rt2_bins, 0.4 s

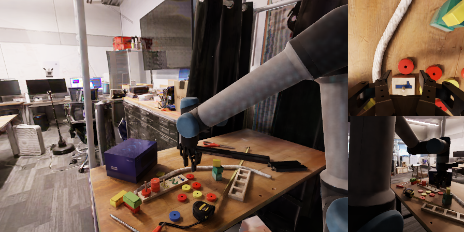R 521 -49 64, 0 0 -100, -98 18 0, 47. Camera 48 473 471, 71 -66 -24, -68 -73 -3

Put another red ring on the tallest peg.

0 128 129 121 128 128 128 113
